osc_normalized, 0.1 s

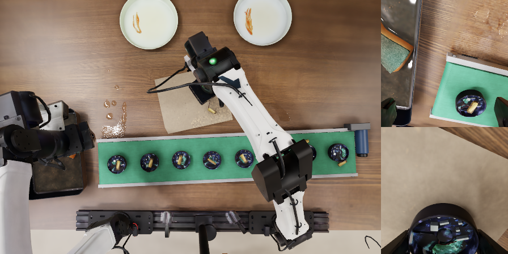R 413 -22 25, -2 -1 -100, 57 -82 -1, 56. L 256 333 138, -1 0 -100, 31 -95 0, 82. Camera 288 32 749, 1 0 -100, 0 -100 0

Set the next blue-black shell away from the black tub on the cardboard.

[-0.003, 0.000, 0.000, 0.000, 0.000, 0.000, 0.04, 0.000, 0.000, 0.000, 0.000, 0.000, 0.000, -0.76]
